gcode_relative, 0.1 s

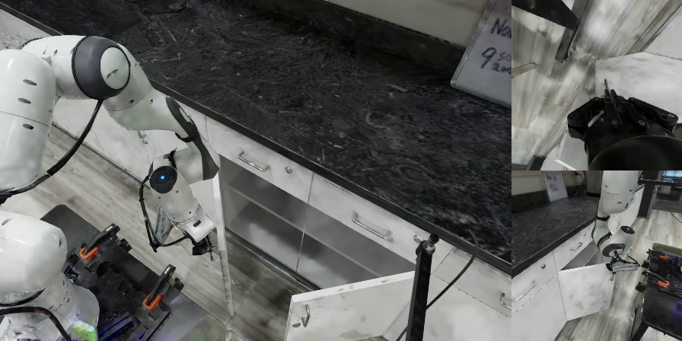R 382 -64 -256, 11 -19 -98, 86 51 0, 9. Camera 0 -492 790, 53 35 -77, 56 -83 0

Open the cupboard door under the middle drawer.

G91 G1 X0.0 Y0.0 Z0.0 A-0.1 B-0.1 C0.0 S3.4
